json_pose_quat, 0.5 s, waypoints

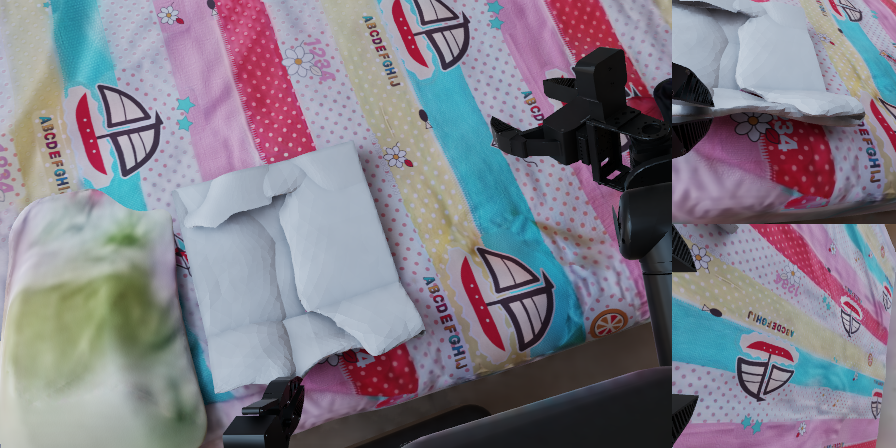R 479 -332 162, 77 23 -59, 29 -96 -1, 94. L 211 99 103, 51 -45 -73, -81 5 -59, 9. Camera 160 54 929, 29 -10 -95, -34 -94 0
{"right": {"position": [0.479, -0.332, 0.162], "rotation": [0.068, -0.882, -0.127, -0.448], "gripper": 0.094}, "left": {"position": [0.211, 0.099, 0.103], "rotation": [0.059, -0.587, 0.723, -0.361], "gripper": 0.009}}

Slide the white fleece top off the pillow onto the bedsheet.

{"left": {"position": [0.201, 0.101, 0.078], "rotation": [0.075, -0.581, 0.721, -0.370], "gripper": 0.000}}
